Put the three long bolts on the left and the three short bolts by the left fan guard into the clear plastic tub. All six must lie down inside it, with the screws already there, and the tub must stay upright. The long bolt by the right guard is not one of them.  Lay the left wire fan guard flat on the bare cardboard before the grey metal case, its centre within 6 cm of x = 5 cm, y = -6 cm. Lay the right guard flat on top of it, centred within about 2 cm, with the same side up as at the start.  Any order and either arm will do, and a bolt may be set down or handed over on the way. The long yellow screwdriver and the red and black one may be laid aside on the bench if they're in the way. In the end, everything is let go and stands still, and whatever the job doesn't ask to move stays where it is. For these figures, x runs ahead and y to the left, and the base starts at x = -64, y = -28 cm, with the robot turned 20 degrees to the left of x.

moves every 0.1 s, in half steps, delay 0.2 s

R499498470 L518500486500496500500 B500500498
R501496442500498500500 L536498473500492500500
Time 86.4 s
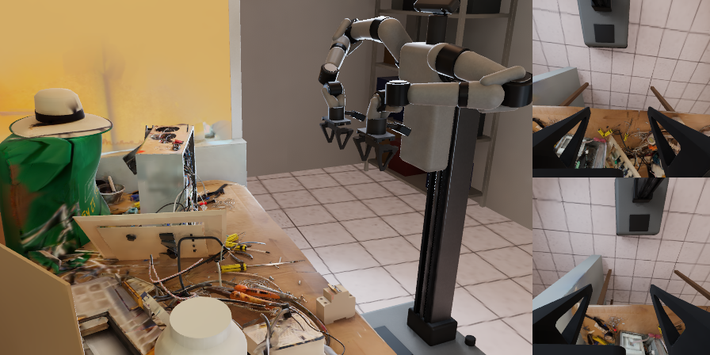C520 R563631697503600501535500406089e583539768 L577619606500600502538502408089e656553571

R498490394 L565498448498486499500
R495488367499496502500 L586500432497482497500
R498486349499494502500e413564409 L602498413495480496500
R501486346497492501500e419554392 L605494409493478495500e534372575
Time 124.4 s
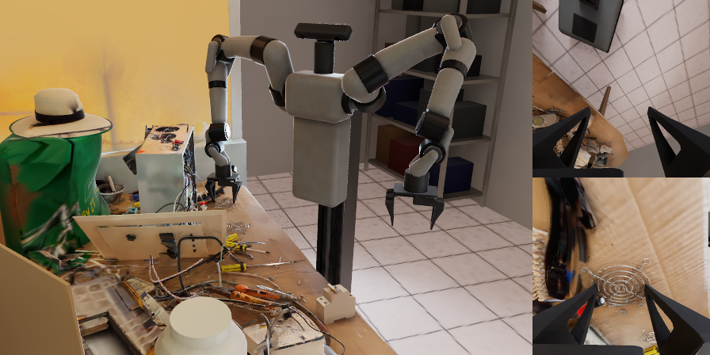C520 R462676673499600495598500480072e465545702 L590637541500600500597500474089e617525587

R538470511
R525456474501504502490
R512448443501508502490
R506466395497512502490
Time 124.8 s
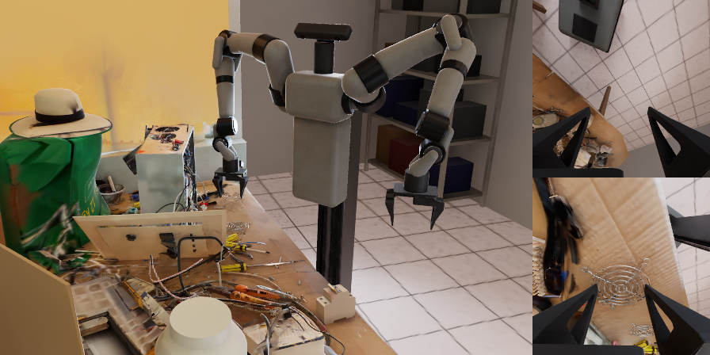C520 R471669672500600496598499479072e468543705 L590637541500600500597500474089e617525587

R509490378497516502490
R524508372500514497490
R531510372499514496490
R529510373500514497490
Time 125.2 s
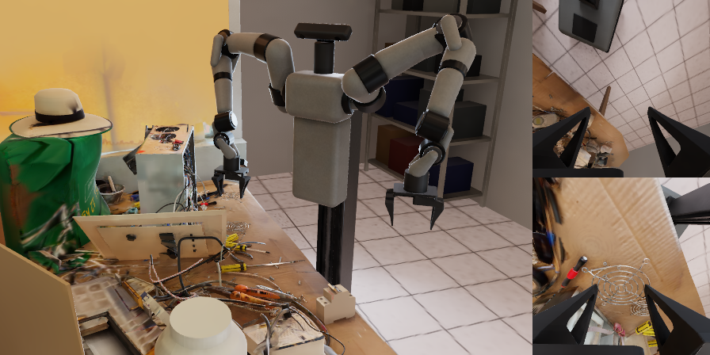C520 R471665651497600495595502468072e464545701 L589637541500600500597500474089e617525587

R530510377500516497490
R524508399500512497490
R519510428500508497490
R514508465
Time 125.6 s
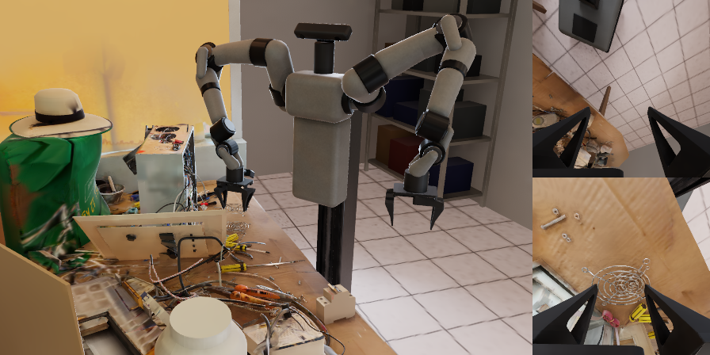C520 R475666628497600495591501459072e453553688 L589637541500600500597500474089e617525587

R508506487
R506504501
R501504502
R501504502
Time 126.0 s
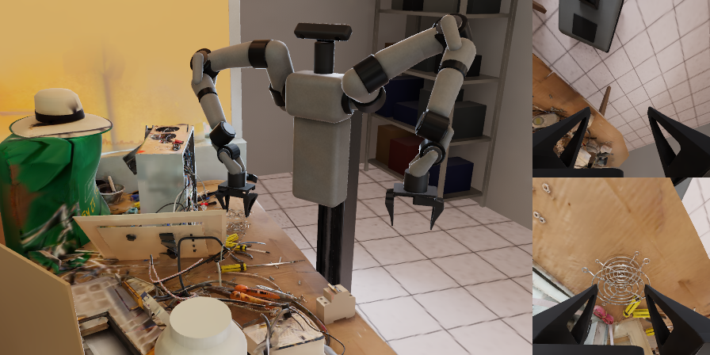C520 R476666623498600495590500457072e450557683 L589637541500600500597500474089e617525587

R503504500
R501504502
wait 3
R498514494
R497526490
R499530488
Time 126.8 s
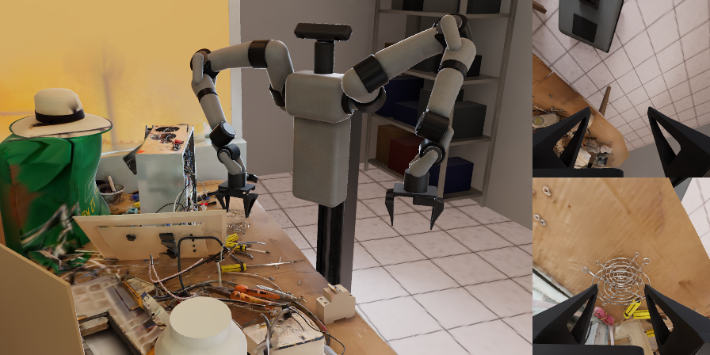C520 R476668623498600495590500456072e449558682 L589637541500600500597500474089e617525587

R502528489
R500524490
R500522493
R499512496500498500519
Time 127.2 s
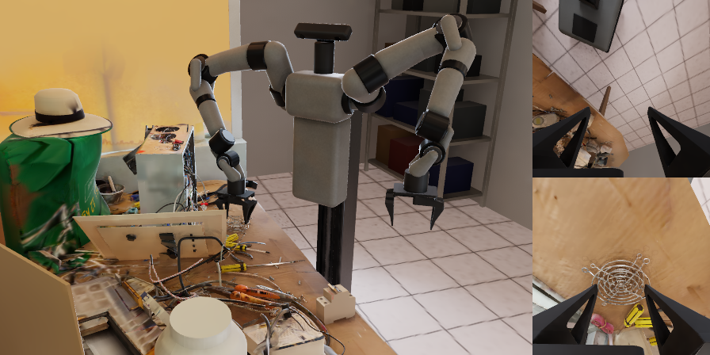C520 R475673622498600496590500456072e448561680 L589637541500600500597500474089e617525587

R500504497500498500519
R499500496497500500518
hold
hold
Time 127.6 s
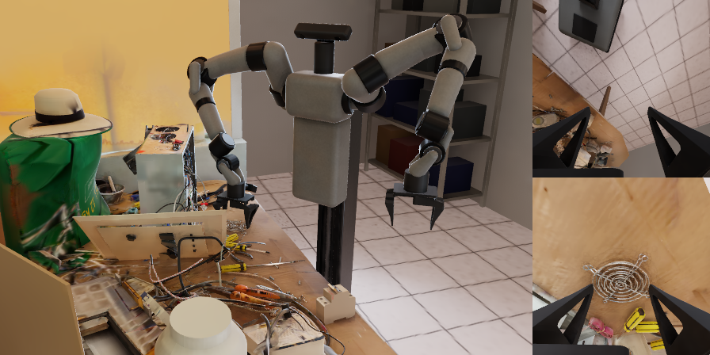C520 R475674621498600496590500456089e448563679 L589637541500600500597500474089e617525587

hold
hold
R503472498
R505444494
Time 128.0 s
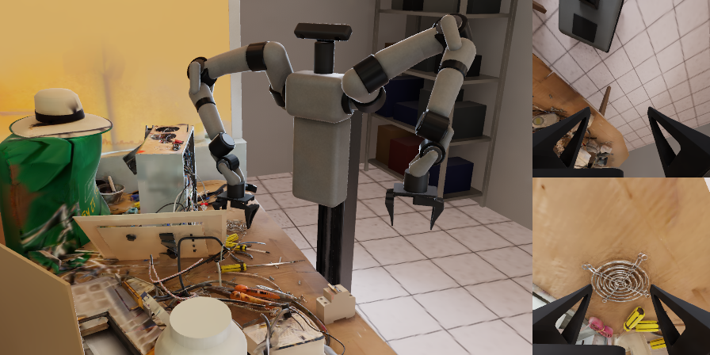C520 R475674621498600495590500456089e448562679 L589637541500600500597500474089e617525587

R525436454500492500492
R540446420500486503492
R567468387498480501484
R582486380499476498490
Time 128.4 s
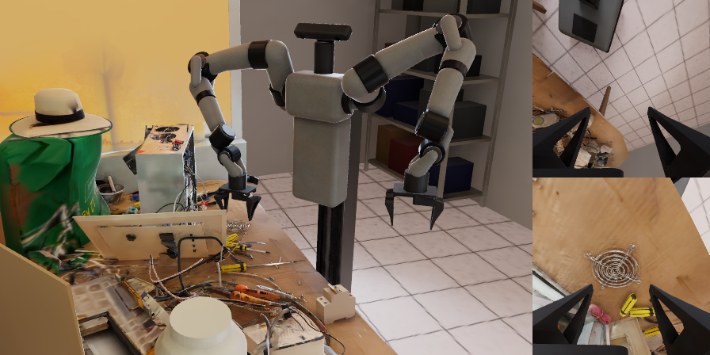C520 R481663611498600495592500460079e447562672 L589637541500600500597500474089e617525587

R583498374499476498483
R586500378502476499489
R590498377502474499483
R589498375499474498490
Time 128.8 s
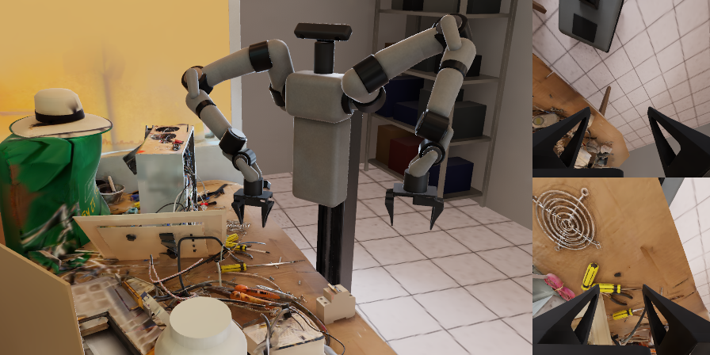C520 R493662590498600495596501473059e447570653 L589637541500600500597500474089e617525587

R590498377499476498483
R590496380500476497489
R591496378500476497483
R591496378499476498490
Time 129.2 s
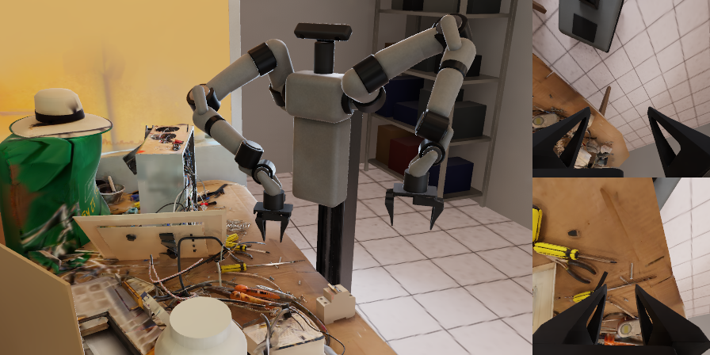C520 R507663565499600495599501488036e457578628 L589637541500600500597500474089e617525587

R573522395499480498490
R556544408500486497500
R528560441500492497500
R515560464
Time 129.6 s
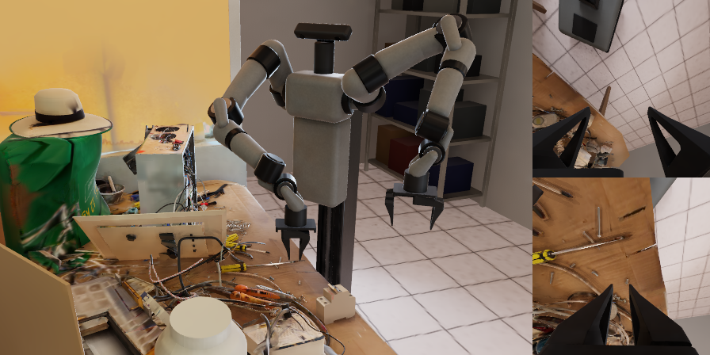C520 R518667543499600495600501501022e474584610 L589637541500600500597500474089e617525587

R514534485
R511510494
R510494497
R508494497
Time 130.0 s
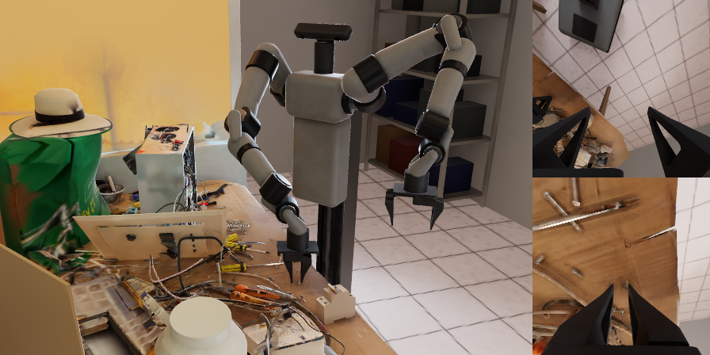C520 R519675539499600495600501502022e483588605 L589637541500600500597500474089e617525587

R503496498
hold
hold
hold
hold
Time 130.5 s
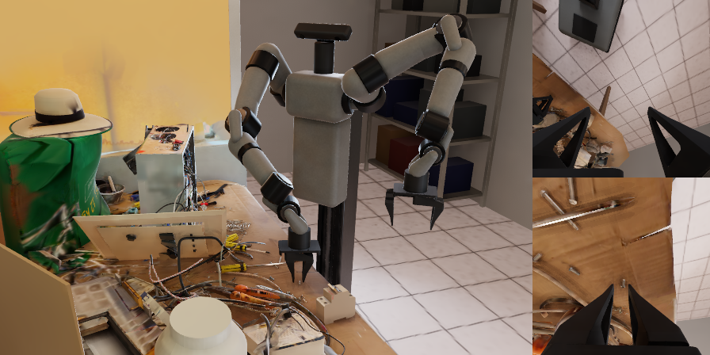C520 R519675539499600495600501502022e483588605 L589637541500600500597500474089e617525587

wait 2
R501504502502504499500
R501508502502508499500
R503510500501510502500
R500512503500510503500
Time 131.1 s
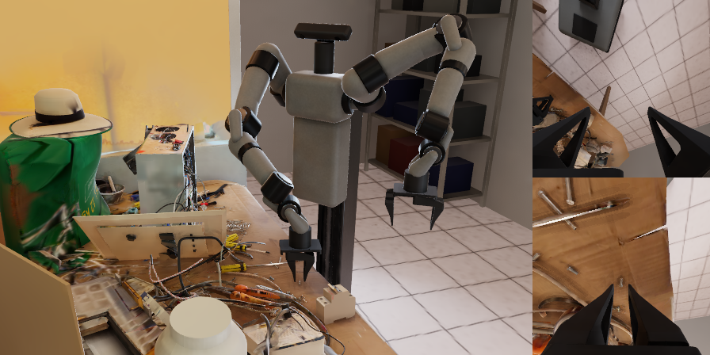C520 R521674539501600495600499501022e483588605 L589637541500600500597500474089e617525587

R501514504501510502500
R499514506501508502500
R495516506
R495516506
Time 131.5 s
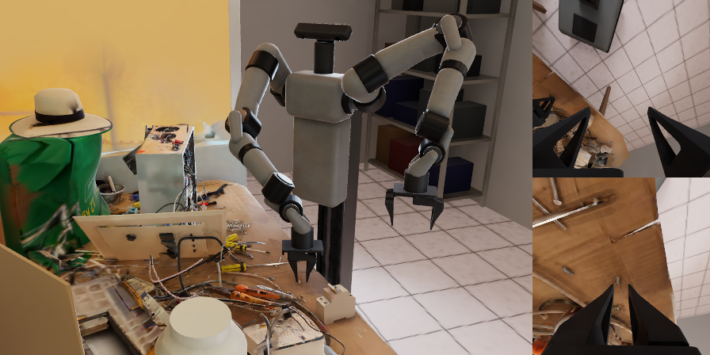C520 R522675538501600495600499494022e483589605 L589637541500600500597500474089e617525587

R494518505
R494520505
R494516505
R500512503
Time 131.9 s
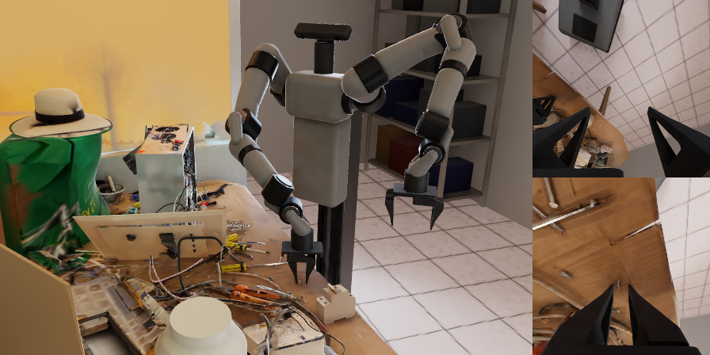C520 R521677539500600496600500493022e483590605 L589637541500600500597500474089e617525587

R498514501
R500512503
R500500500
hold
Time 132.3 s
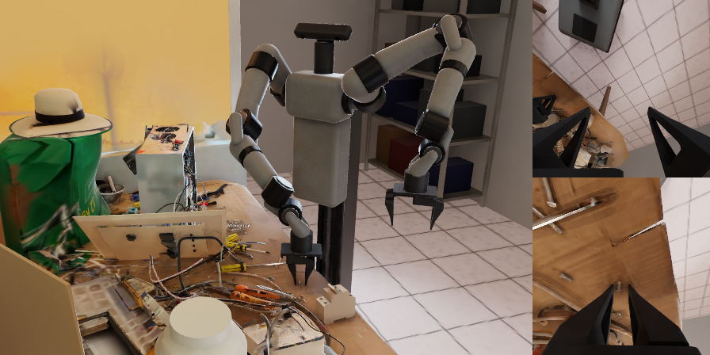C520 R521677538500600495600500494022e484590605 L589637541500600500597500474089e617525587

hold
R497504500
R497504500500500500479
R500504500500500500479
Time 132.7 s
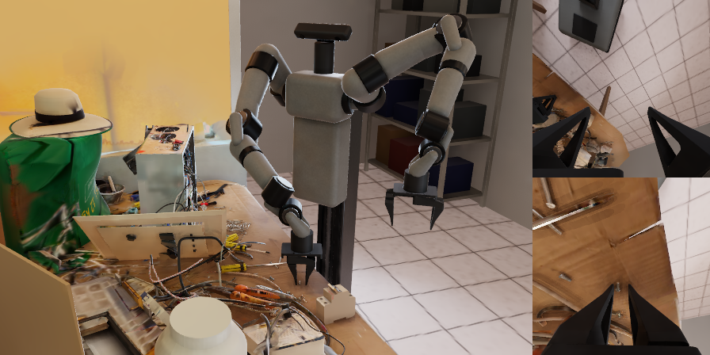C520 R521677539500600496600500493022e484590605 L589637541500600500597500474089e617525587

R497506502500500500491
R497504502
R497504500
R497504500
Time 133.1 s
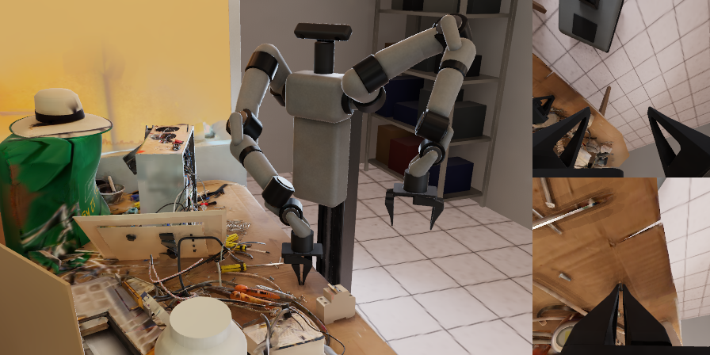C520 R522677538500600495600499494006e484590605 L589637541500600500597500474089e617525587

hold
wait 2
R498474504
R496444508500500503496
R489422541500504503496
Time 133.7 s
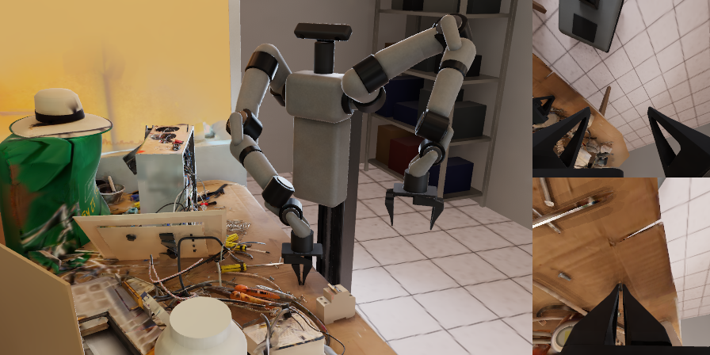C520 R522674539501600496600499494006e479588607 L589637541500600500597500474089e617525587

R481418577500508503496
R439456609504520502496
R403486614505530504496
R386504618505534504496
